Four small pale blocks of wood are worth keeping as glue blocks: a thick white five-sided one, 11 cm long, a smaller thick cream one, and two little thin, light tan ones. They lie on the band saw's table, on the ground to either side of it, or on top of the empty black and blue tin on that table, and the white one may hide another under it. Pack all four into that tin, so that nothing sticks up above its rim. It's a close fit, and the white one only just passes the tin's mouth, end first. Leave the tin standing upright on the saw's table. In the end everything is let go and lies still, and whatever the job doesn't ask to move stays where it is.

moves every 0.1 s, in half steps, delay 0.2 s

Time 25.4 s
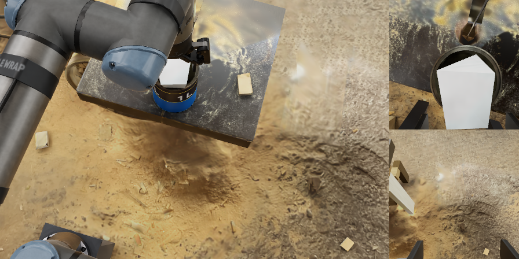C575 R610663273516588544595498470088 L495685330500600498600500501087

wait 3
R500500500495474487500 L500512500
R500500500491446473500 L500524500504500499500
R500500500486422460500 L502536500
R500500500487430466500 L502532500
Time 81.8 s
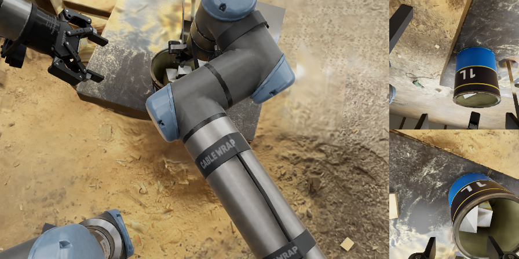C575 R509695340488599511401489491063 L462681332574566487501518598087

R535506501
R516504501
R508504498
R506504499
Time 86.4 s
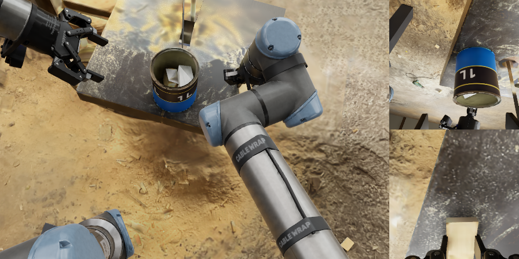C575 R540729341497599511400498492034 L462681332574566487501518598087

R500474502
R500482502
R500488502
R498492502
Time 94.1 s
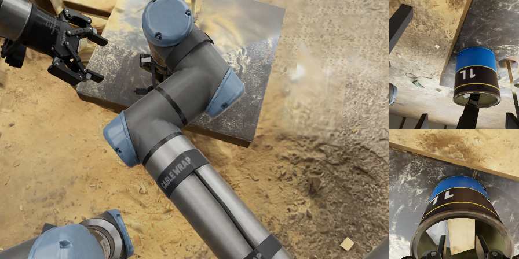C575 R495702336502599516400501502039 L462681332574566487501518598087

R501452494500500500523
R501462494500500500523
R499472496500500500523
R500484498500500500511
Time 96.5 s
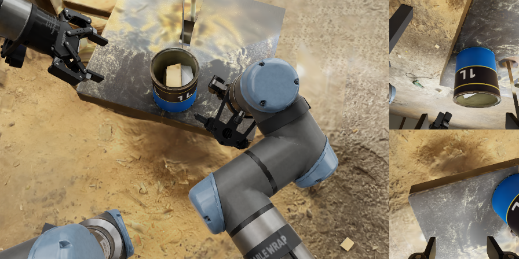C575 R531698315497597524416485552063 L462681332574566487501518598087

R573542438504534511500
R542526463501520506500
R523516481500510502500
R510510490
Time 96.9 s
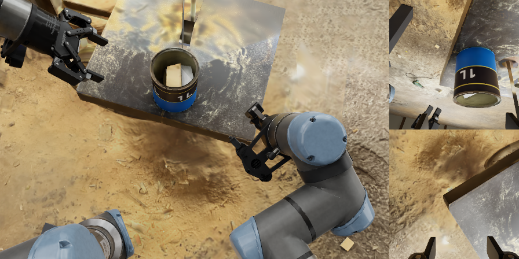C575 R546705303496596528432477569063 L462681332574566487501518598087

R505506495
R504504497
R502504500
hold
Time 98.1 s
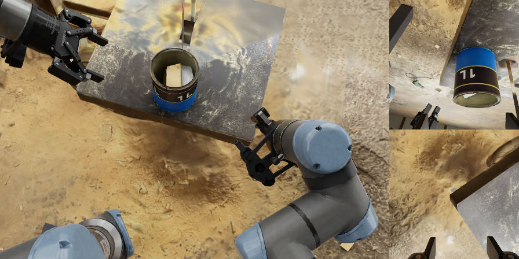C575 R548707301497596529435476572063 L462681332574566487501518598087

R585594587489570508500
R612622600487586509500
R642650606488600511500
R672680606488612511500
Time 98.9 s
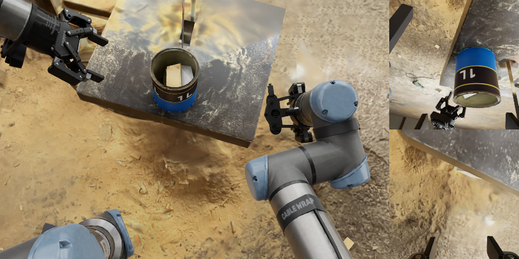C575 R573734321506598519491482598063 L462681332574566487501518598087

R689692525491600508500
R641644512493574506500
R676682495493592506500
R708722468491608506500
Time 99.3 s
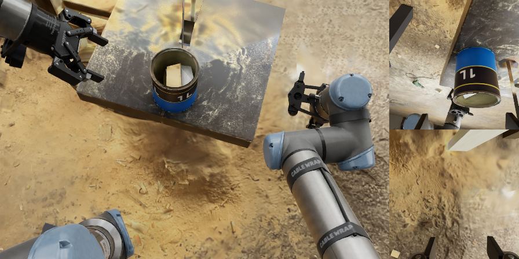C575 R594755326509599512531486594063 L462681332574566487501518598087

R673686467493590504500
R700724437491606504500
R646668446493578504500
R672706412493594504500
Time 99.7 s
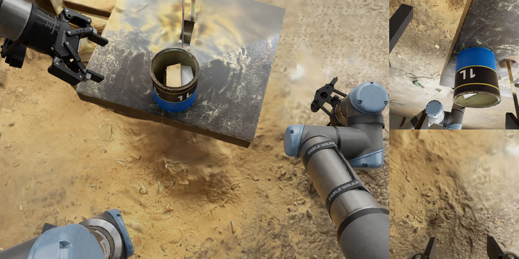C575 R615778324511599504565490575063 L462681332574566487501518598087

R628656427495570503500
R653698389492590502500
R614652410494568501500
R633694369492586502500
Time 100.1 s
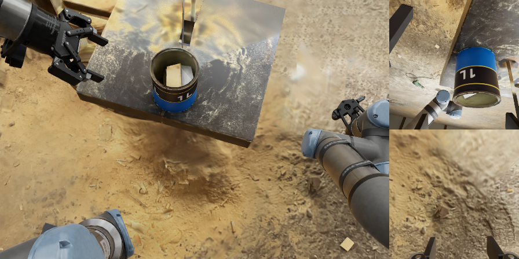C575 R635800316510599497587493548063 L462681332574566487501518598087

R599648394494566501500
R613686353492584502500
R583642383494564501500
R591676343492580500500
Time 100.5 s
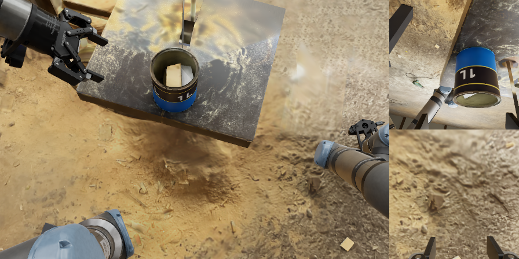C575 R650821302507599491598494518063 L462681332574566487501518598087

R586700307490592500500
R565664338492576500500
R558678313490582500500
R541680300489584498500
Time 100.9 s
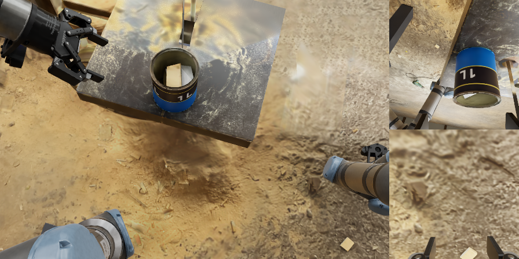C575 R661842284504599486599494486063 L462681332574566487501518598087

R529640341492566500500
R517642331491568498500
R506634336492564500500
R497626342492562500500
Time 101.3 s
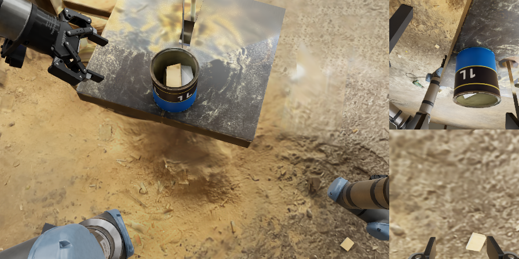C575 R667862262499598482589493455063 L462681332574566487501518598087

R492610359492554500500
R490584392494542499500
R492554430496528499500
R494532460498516498500
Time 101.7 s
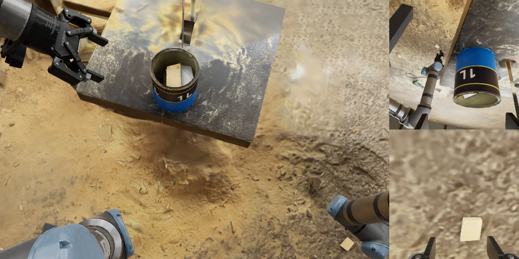C575 R667878241494598479573490433063 L462681332574566487501518598087

R496516480500508500500
R498508492
R499504496
hold
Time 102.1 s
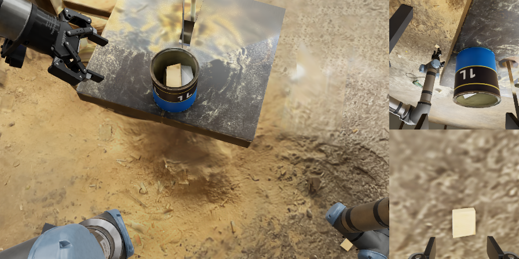C575 R666882236493597478569489428063 L462681332574566487501518598087

hold
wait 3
R504510499501496504506
R507522496503494505506
R509532494504492509506
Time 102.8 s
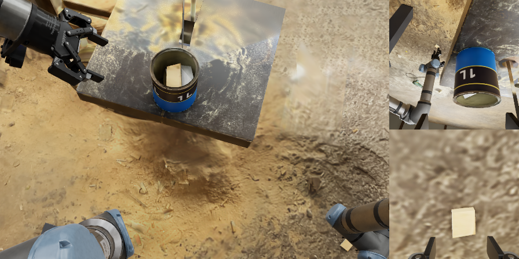C575 R666882236492597479568490428063 L462681332574566487501518598087

R511536494506490511506
R511538494506490511500
R509536494506490511500
R507528494504492509500
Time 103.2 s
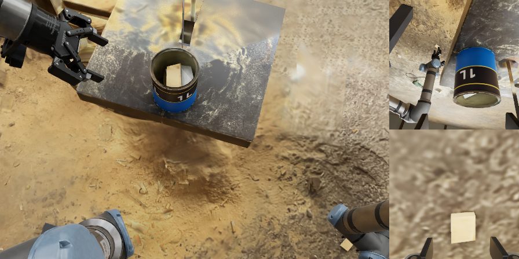C575 R667885236490597480571493430069 L462681332574566487501518598087

R503526495501494506494
R501524496501496504494
R499522494500498502494
R497520495500500502479
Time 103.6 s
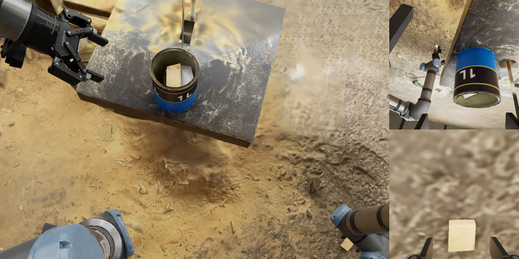C575 R668890235486597482573497432069 L462681332574566487501518598087

R497518495500500500484
R497514496500500500485
R500512498500500500485
R500508498500500500460
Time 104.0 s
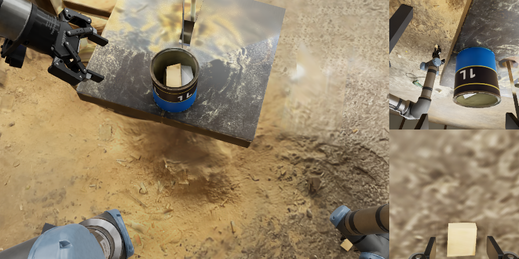C575 R668892235486597482574498432057 L462681332574566487501518598087

R500504498500500500460
R500500498500500500460
R500498500500500500460
R500498500500500500466
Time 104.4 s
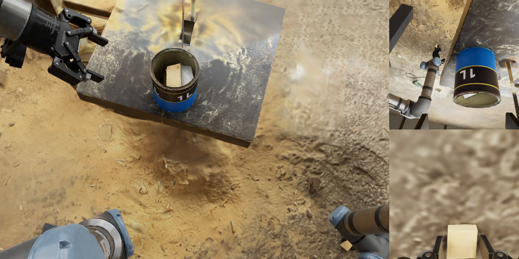C575 R668893234486597482574498432041 L462681332574566487501518598087

R500496500500500500467
R500484500500500500467
R500472502500500500467
R503462504
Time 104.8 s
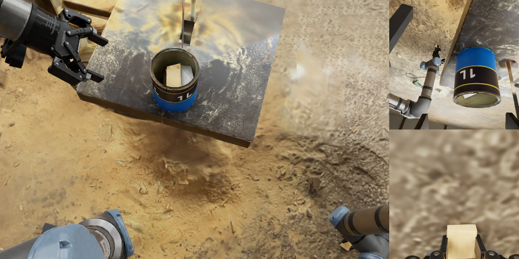C575 R668893234486597482574498432034 L462681332574566487501518598087

R505466505
R503474504
R503484504
R502490502
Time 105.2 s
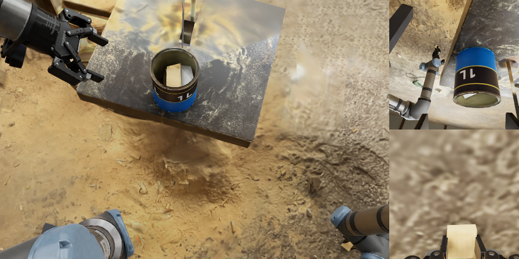C575 R668890234486597482574498432034 L462681332574566487501518598087

R502494502
R502496502
R502496502
hold
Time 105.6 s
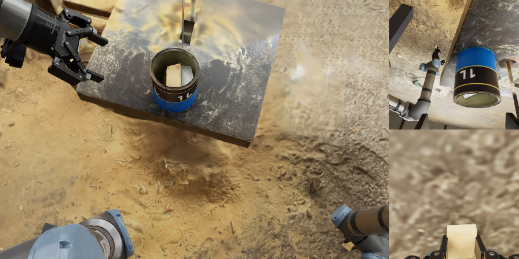C575 R668888235486597482574498432034 L462681332574566487501518598087

hold
hold
hold
hold
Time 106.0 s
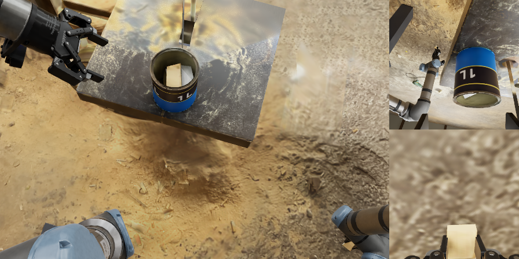C575 R668888235486597482574498432034 L462681332574566487501518598087

R501496506500498500490
R504480528500490500490
R508452562502480500490
R511418604504466499490
R510380649506452501490
R500342690508438500490
R497368658506450501490
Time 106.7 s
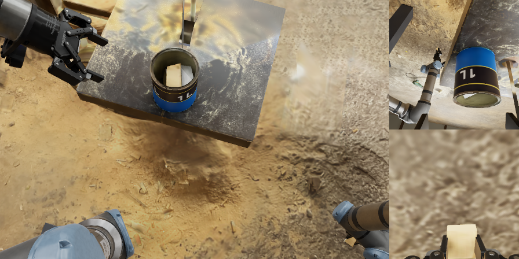C575 R669883241487598482578499438034 L462681332574566487501518598087

R480340684506440501490
R456308707508430500490
R458342668506442501490
R431304693508428500490
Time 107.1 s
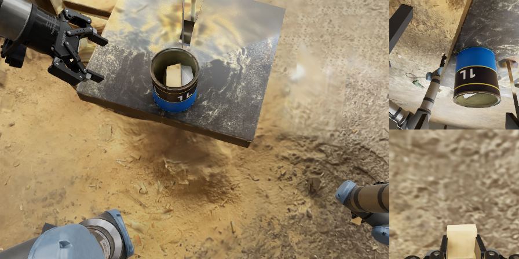C575 R669865262491598482591500458034 L462681332574566487501518598087

R443352642506446501490
R409310667506432501490
R425352625504448499490
R388304651506432501490
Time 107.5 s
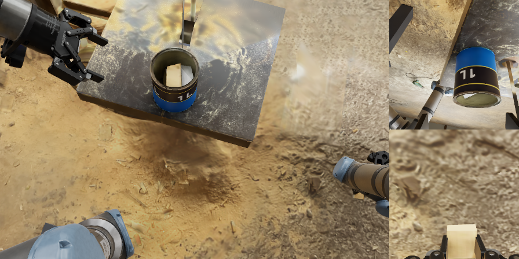C575 R663844284496599483599502483034 L462681332574566487501518598087

R408346612504446499490
R366296633506428501490
R391342597504444501490
R347294611506426501490
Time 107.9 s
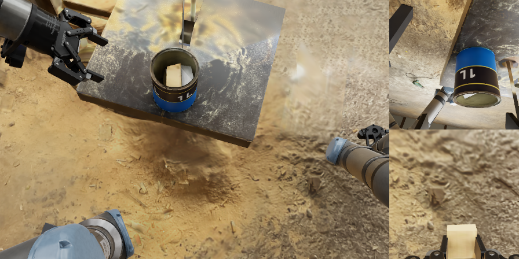C575 R652823301500599485600502509034 L462681332574566487501518598087

R377340580504444501490
R333294583506426501490
R367340558504442501490
R325298554506426501490
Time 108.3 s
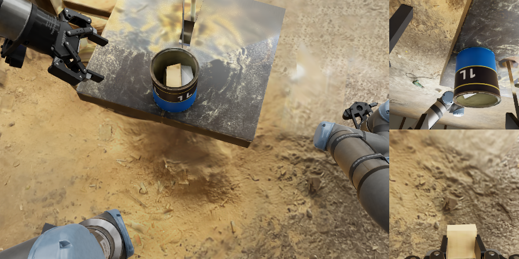C575 R636801313503599488594502535034 L462681332574566487501518598087

R364344536504442501490
R324306525506426501490
R364352513504442501490
R328316496506426501490
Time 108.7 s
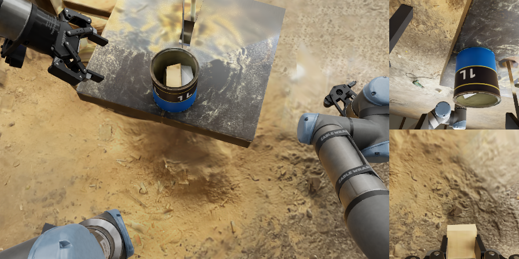C575 R618779320505599491581501559034 L462681332574566487501518598087

R305292474506414501490
R340330473504430499490
R327316449506420499490
R326316427506416499490
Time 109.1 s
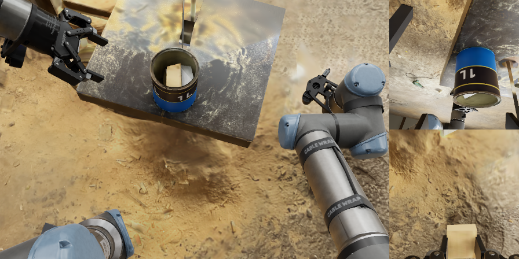C575 R598758321507600495559500580034 L462681332574566487501518598087

R365356436504434499490
R365352419504428499490
R375360407504428499490
R379362396504426501490
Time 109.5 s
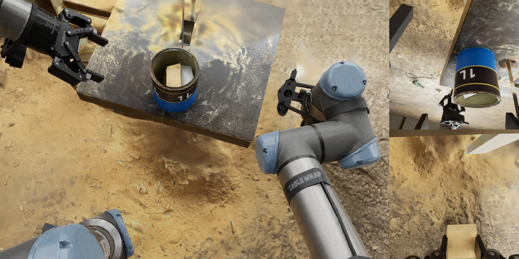C575 R578736314508600500531497595034 L462681332574566487501518598087

R390372392506428501490
R410390396504436501490
R431414412504446499490
R452440434502460500490
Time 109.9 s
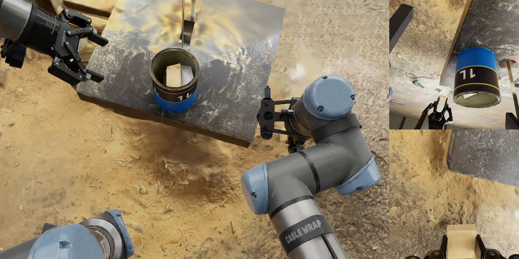C575 R564720303507600504502495600034 L462681332574566487501518598087

R471464457502474500490
R485480475502486500490
R491492487500492500490
R496496493
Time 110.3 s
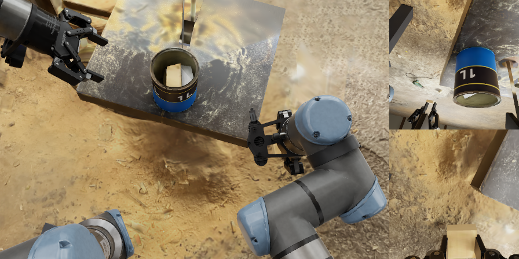C575 R557711294506600507483494598034 L462681332574566487501518598087

hold
hold
hold
hold
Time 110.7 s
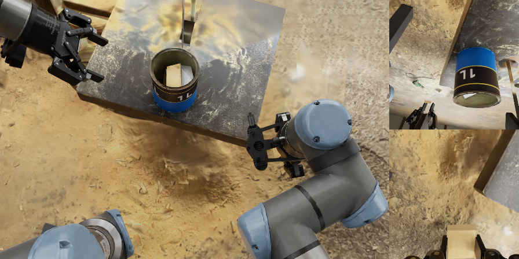C575 R556710293506600507481494598034 L462681332574566487501518598087

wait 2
R493496507500498500490
R480486524500488498490
R457470550497474495490
R428452578494458493490
R399436606492440489490
R369426629489426488490
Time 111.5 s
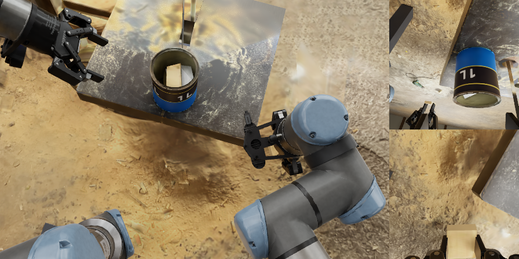C575 R554709295506600507476495597034 L462681332574566487501518598087

R345424643487414484490
R324428650485404485490
R310436649484400483490
R304448640482398483490
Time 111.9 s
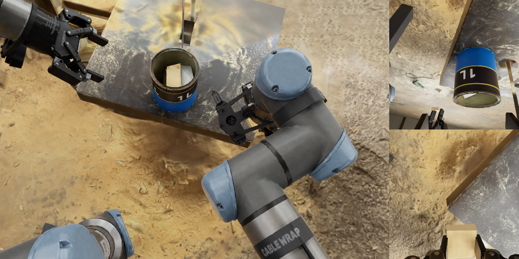C575 R540700309509599505449500586034 L462681332574566487501518598087

R303462627483400485490
R314476611483406485490
R333488591485418487490
R361496571488432490490
